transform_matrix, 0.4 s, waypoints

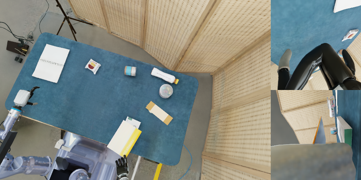R 183 -303 100, 97 5 22, 20 20 -96, 8, tips -9 101 104, -29 110 135, -29 80 83, -46 75 78, -61 73 66. L 363 402 146, 40 -51 -76, 90 6 43, 105, tips 19 66 138, 31 158 141, 31 75 86, 43 76 68, 56 77 54. Camera 321 -333 1385, 23 8 -97, 32 -95 0
right matrix: 0.094 0.204 0.974 0.183 -0.978 0.200 0.053 -0.303 -0.184 -0.958 0.219 0.100; gripper: 0.008; thumb: -0.009 0.101 0.104; index: -0.029 0.110 0.135; middle: -0.029 0.080 0.083; ring: -0.046 0.075 0.078; little: -0.061 0.073 0.066
left matrix: 0.176 0.898 0.403 0.363 0.855 0.063 -0.514 0.402 -0.487 0.435 -0.757 0.146; gripper: 0.105; thumb: 0.019 0.066 0.138; index: 0.031 0.158 0.141; middle: 0.031 0.075 0.086; ring: 0.043 0.076 0.068; little: 0.056 0.077 0.054

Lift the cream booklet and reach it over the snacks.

right matrix: -0.027 0.170 0.985 0.320 -0.984 0.167 -0.056 -0.234 -0.174 -0.971 0.162 0.117; gripper: 0.000; thumb: -0.010 0.101 0.105
